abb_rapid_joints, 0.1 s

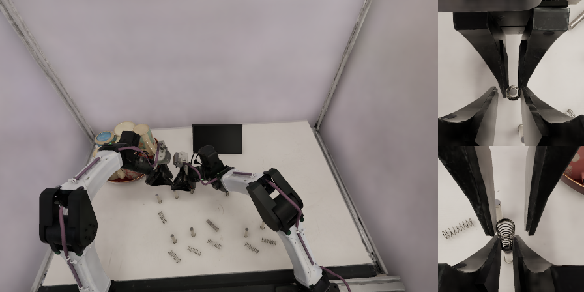R joints 36 128 85 20 -52 -17, 380 126 95, -1 97 -24, 100 0 -2, 14. L joints -8 111 90 -52 56 71, 384 131 133, 0 -84 -55, -100 -1 0, 27. Camera -105 -46 859, 66 -1 -75, -5 -100 -3
T_ROB_R: MoveAbsJ [35.5,127.9,85.0,19.9,-52.4,-16.8], vmax, fine, tool0;
T_ROB_R: g_MoveTo 14.0;
T_ROB_L: MoveAbsJ [-7.8,110.9,89.9,-51.6,55.6,70.6], vmax, fine, tool0;
T_ROB_L: g_MoveTo 27.0;

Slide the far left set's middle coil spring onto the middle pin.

T_ROB_R: g_MoveTo 0.0;
T_ROB_L: MoveAbsJ [-7.8,110.5,89.0,-51.3,55.3,69.9], vmax, fine, tool0;
T_ROB_L: g_MoveTo 20.1;
